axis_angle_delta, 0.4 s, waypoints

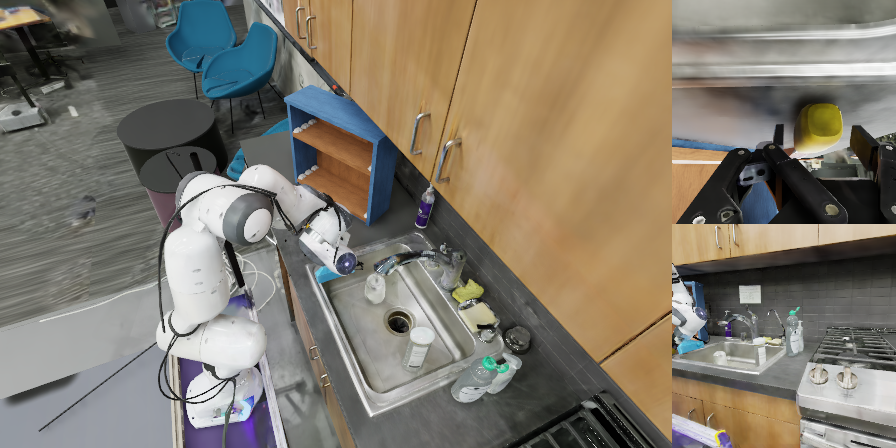R 379 -373 148, 80 4 -60, -3 100 2, 60. Camera -446 -138 1160, 64 -25 -73, -36 -93 0

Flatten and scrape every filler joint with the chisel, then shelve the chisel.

position: 0.4 -0.1 -0.3; rotation: -0.70 -0.71 0.07 1.4; gripper: 6.0
